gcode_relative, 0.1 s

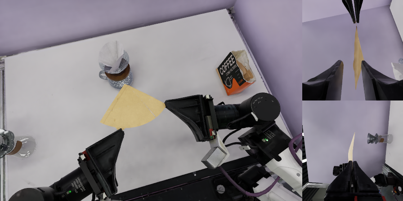R 255 -79 344, 16 99 3, 2 2 -100, 1. L 212 47 363, 32 -94 -7, 12 11 -99, 28. Camera 138 -3 781, 31 -8 -95, -25 -97 0

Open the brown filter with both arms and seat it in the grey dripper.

T1 G91 G1 X0.0 Y0.0 Z0.0 A0.0 B0.0 C0.0 S0.3
T2 G91 G1 X0.3 Y-0.1 Z-0.1 A0.0 B0.0 C0.0 S27.6
